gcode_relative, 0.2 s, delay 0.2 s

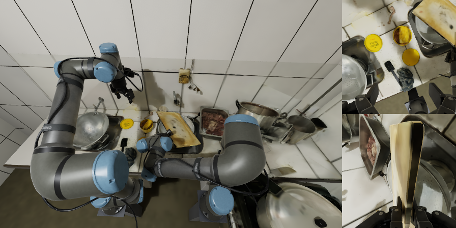R 408 -34 156, 62 -51 -59, -34 51 -79, 17. L 456 255 443, 1 0 -100, -40 -92 0, 88. Camera -121 -46 984, 67 2 -75, 4 -100 1

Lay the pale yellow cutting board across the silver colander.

T1 G91 G1 X-2.4 Y2.5 Z-12.5 A1.2 B0.3 C-0.2 S0.5
